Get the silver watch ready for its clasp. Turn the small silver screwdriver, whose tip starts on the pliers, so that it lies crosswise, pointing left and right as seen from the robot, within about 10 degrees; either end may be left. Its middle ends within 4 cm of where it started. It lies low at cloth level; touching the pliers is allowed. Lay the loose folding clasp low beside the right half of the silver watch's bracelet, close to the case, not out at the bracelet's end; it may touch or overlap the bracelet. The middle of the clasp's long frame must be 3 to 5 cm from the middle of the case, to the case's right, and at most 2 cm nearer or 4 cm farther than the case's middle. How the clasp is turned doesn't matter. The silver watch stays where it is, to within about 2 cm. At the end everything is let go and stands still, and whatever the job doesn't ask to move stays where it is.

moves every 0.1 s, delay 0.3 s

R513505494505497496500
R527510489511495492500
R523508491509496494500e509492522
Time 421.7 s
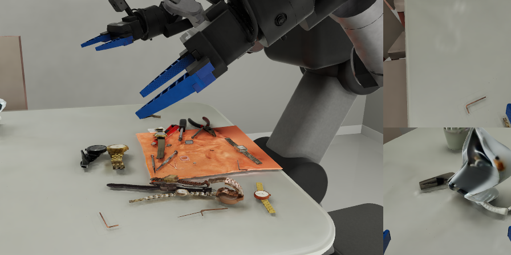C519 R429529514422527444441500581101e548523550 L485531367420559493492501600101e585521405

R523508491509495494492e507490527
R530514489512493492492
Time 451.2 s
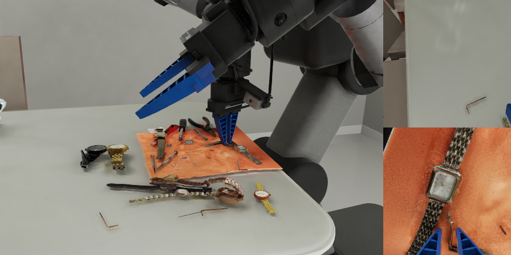C519 R521579462500600500427500432012e482481506 L485531367420559493492501600101e585521405

R488456508499500501537
R491474504500500501523e492472504
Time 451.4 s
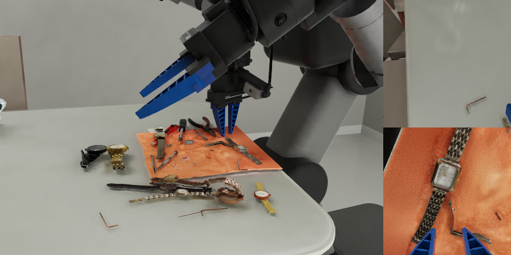C519 R520571463500600500427500432032e480477508 L485531367420559493492501600101e585521405

R495491499499500501507e498484497
R498499499
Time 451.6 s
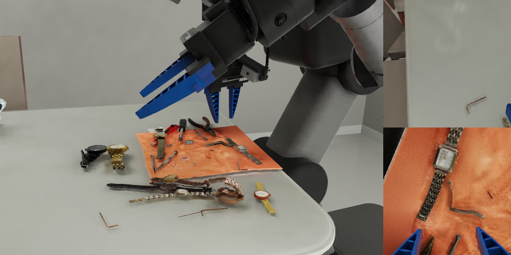C519 R518562465500600500427500432063e478472510 L485531367420559493492501600101e585521405

hold
hold
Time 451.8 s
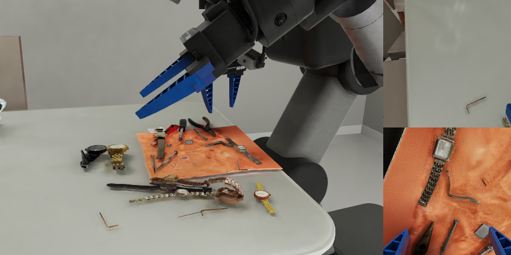C519 R517560465500600500426500432069e477468510 L485531367420559493492501600101e585521405

hold
hold
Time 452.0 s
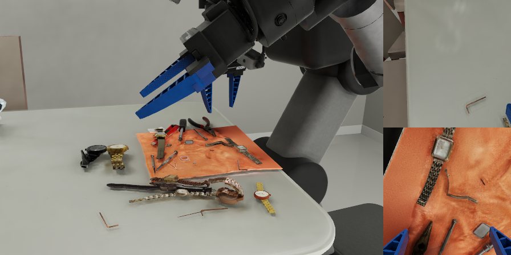C519 R517560465500600500426499432069e477468510 L485531367420559493492501600101e585521405

hold
hold
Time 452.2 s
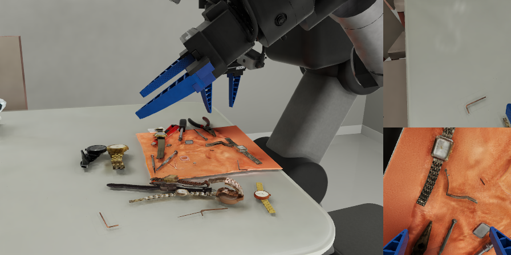C519 R517560465499600500426499432070e477468510 L485531367420559493492501600101e585521405

hold
hold
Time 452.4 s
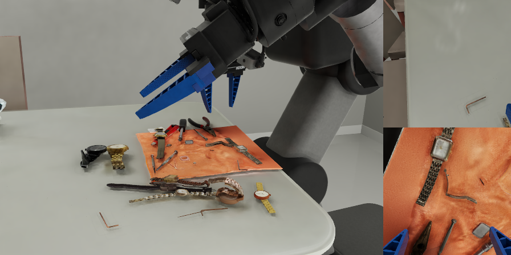C519 R517560465499600499426499432070e477468510 L485531367420559493492501600101e585521405

hold
hold
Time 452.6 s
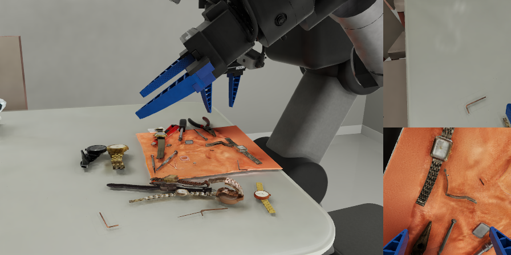C519 R517560465499600499426499432070e477468510 L485531367420559493492501600101e585521405

hold
hold
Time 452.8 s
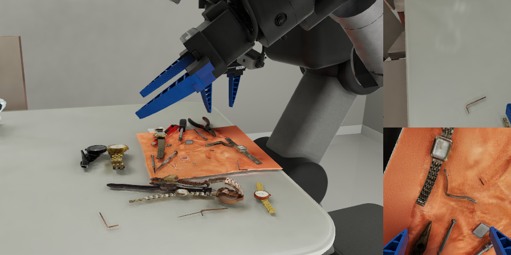C519 R517560465499600499426499432070e477468510 L485531367420559493492501600101e585521405

hold
hold
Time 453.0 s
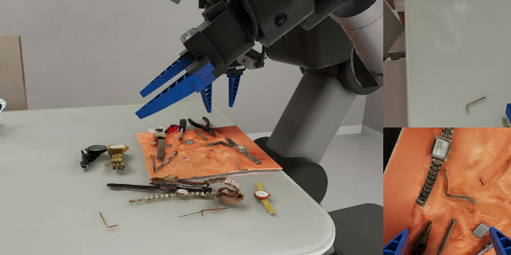C519 R517560465499600499426499432070e477468510 L485531367420559493492501600101e585521405

done
